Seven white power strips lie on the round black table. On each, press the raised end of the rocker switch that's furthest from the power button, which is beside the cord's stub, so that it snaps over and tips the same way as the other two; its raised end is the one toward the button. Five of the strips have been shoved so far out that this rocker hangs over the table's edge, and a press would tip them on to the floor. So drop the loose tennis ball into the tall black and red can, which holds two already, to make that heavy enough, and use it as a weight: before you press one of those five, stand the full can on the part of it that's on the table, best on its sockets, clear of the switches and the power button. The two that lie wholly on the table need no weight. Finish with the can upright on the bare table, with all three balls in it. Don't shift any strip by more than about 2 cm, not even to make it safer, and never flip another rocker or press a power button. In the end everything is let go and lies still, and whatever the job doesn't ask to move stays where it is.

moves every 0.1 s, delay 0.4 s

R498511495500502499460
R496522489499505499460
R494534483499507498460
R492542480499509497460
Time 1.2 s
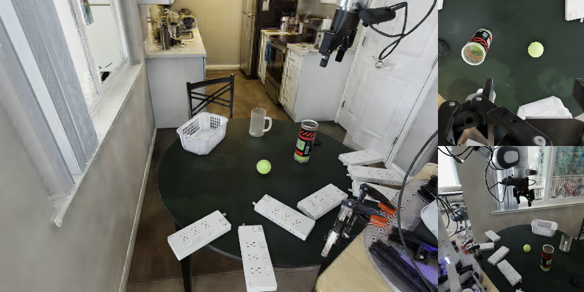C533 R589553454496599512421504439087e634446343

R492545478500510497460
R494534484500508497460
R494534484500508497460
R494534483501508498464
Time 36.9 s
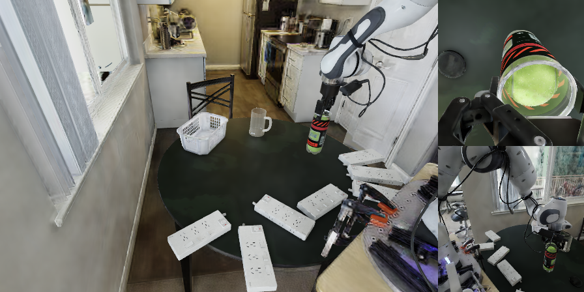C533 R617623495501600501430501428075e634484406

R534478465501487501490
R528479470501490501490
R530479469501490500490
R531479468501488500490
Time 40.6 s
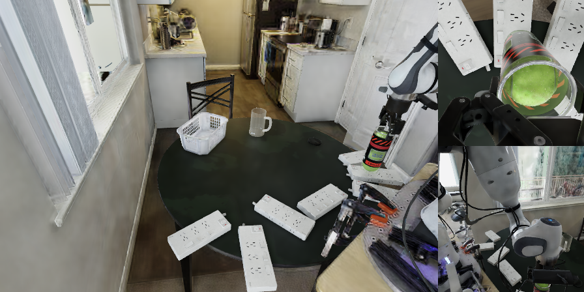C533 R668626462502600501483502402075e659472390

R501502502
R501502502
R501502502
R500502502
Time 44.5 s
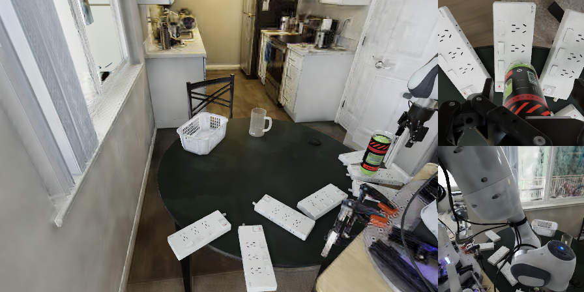C533 R690633459492600502482501402087e676480387

R497552524502501513460
R497550522502501512460
R496548519501501510460
R497544516501501507464
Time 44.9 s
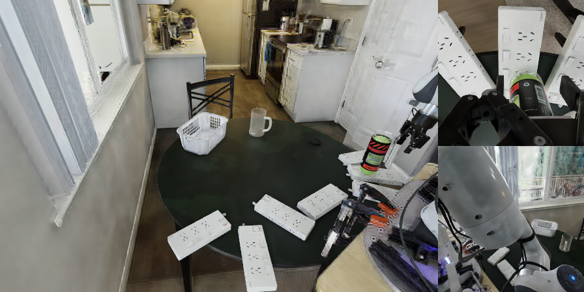C533 R694643462483598504483501401060e685491388

R496538513501501506474
R496532511500501504484
R496525510500501503493
R496521509
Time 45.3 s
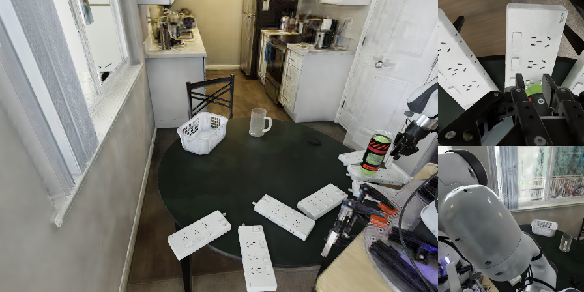C533 R694657466475597505483500401021e690505390

R497518507
R498516505
R499515503
R500515502
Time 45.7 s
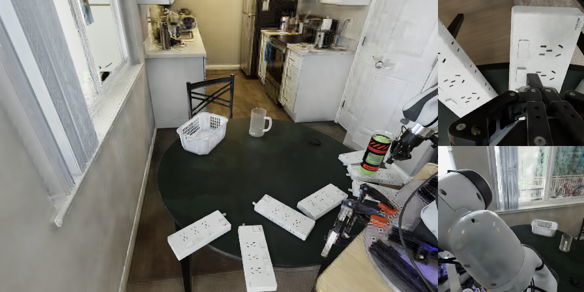C533 R693666468473596505483501402000e691515392

R500515502
R500514502
R500511502
R500508502
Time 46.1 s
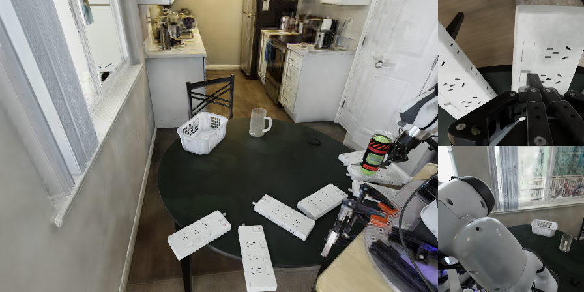C533 R692669469472596505483501402000e691518393

R501506502
R501505502
R500504501
R499503501
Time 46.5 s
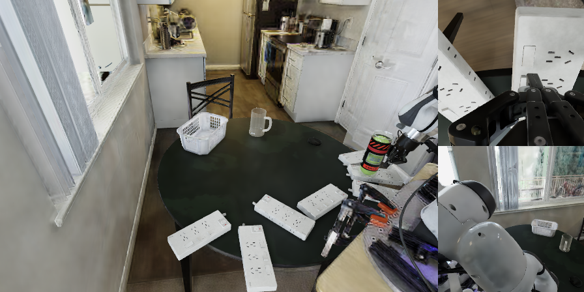C533 R692671469472596505483500402000e691520393

R499502500
hold
hold
hold
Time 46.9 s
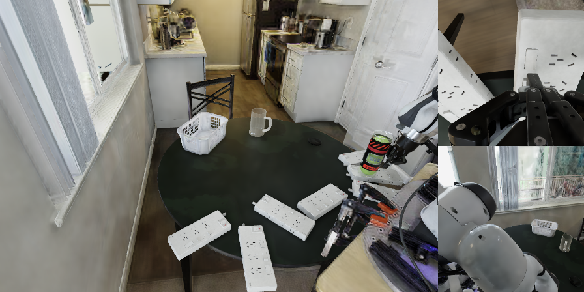C533 R692672469472596506482501402000e691521393

hold
R499499500
R499499500
hold
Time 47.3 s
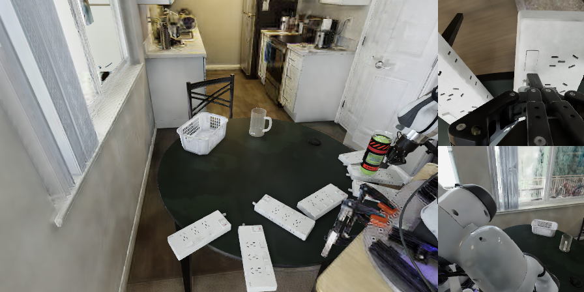C533 R692673469472596505482500402000e691522394

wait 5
R500502500
R500505500
R501507500
R501510501
R502512501
R502512502500501500500
R503510502
R502507502
R502505502
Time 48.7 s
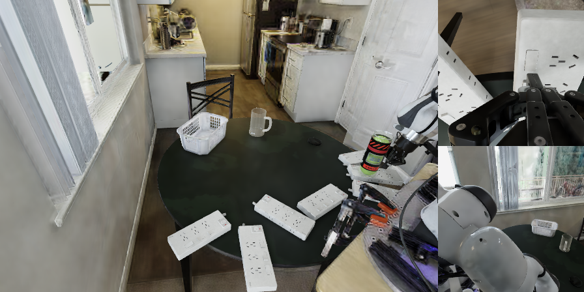C533 R692674469471596505482500402000e691523394

R502504501
R501504501
R501504501
R501504501
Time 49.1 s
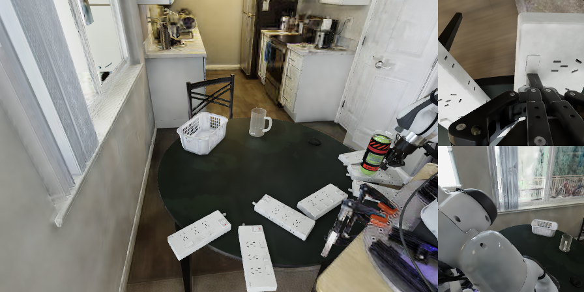C533 R692676469471596505482500402000e691525394

R501504501
R501503500
R501502500
hold
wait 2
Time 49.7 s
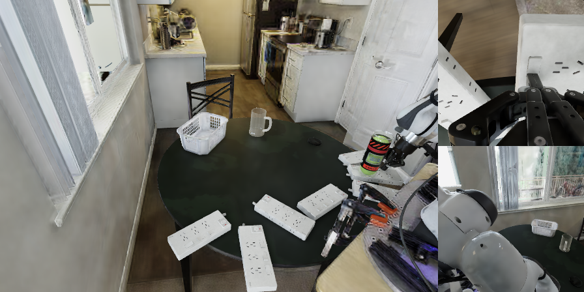C533 R692676470471596505481500402000e691526394

hold
R503488500
R505476500
R506453495499500498540
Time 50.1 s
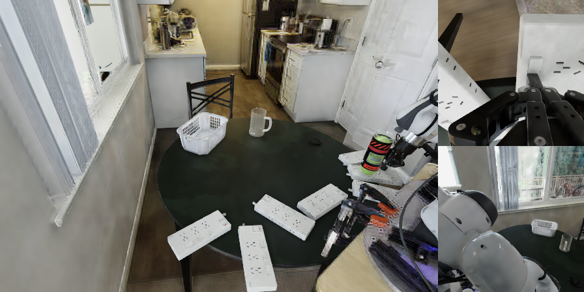C533 R692676470471596505482500402000e691526394

R506432490499500495540
R501416479497500493540
R497429475497501494540
R495427466496502492540
R492427461496502490540
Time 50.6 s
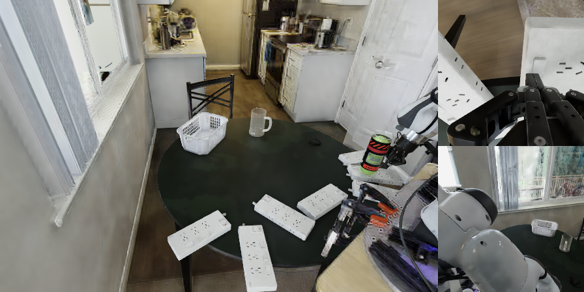C533 R694673472473596506482501402007e691522394

R491421458496502487540
R491436465497502489539
R477439469497504486529
R463442473497506484520
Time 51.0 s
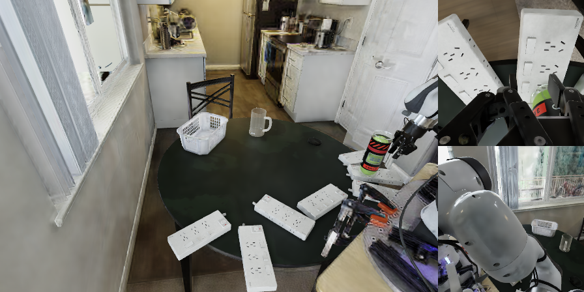C533 R696653469479598505483501401048e687503392

R461456478498505485511
R465467483499504489500
R476477485500504492500
R487486485500504495500
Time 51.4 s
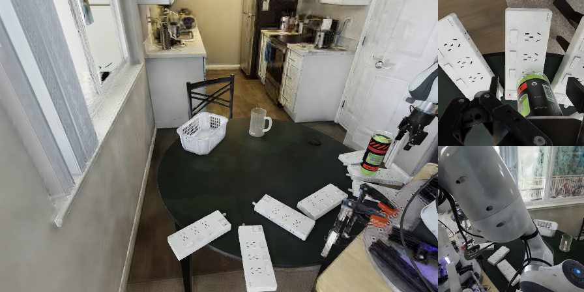C533 R692637464490600502481500402085e678486390

R492490486501504496500
R492491488501504496500
R490491490501503496500
R490490491501503497500
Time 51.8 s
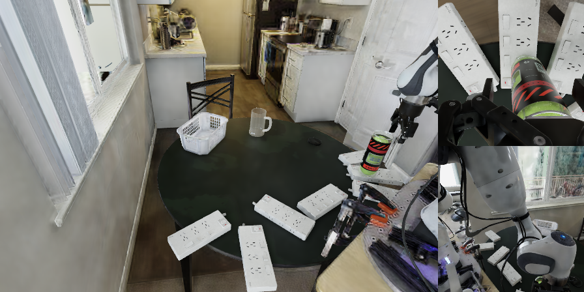C533 R683631464499600500479500402087e666478392

R492490491501502498500
R495490490
R497490490
R498491489
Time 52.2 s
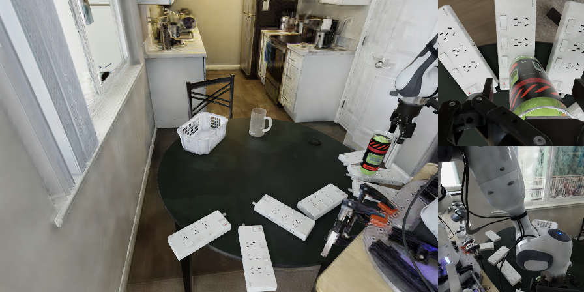C533 R681631463502600500477500403087e664477393

R497491490
R497492490
R497494492
R498496495
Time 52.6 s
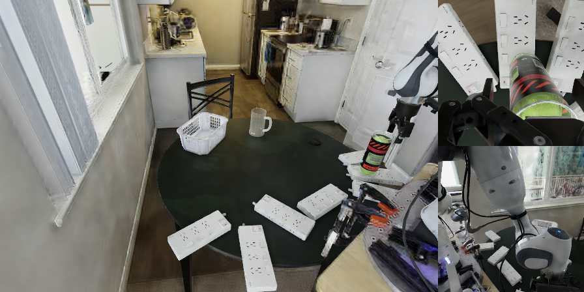C533 R681630463502600500477501403087e662476393

R500499498
hold
R501502501
R501503502
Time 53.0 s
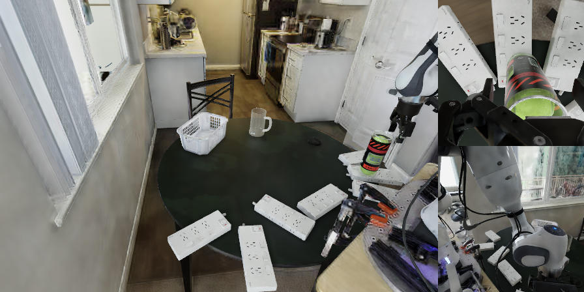C533 R680628461503600501476501403087e662474391

R501503502
R500503502
R500503502
R499503502
R499503502
R499503502
R491507504500498501500
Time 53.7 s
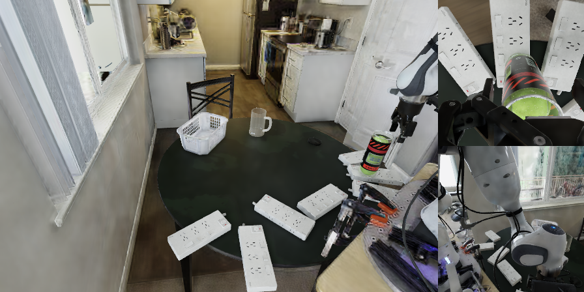C533 R680628460503600501475502403087e662474391

R484512505500497502500
R477513506499496502500
R474513507499496502500
R474510508499496502500
R474507510499496502500
R482504508
R490502506
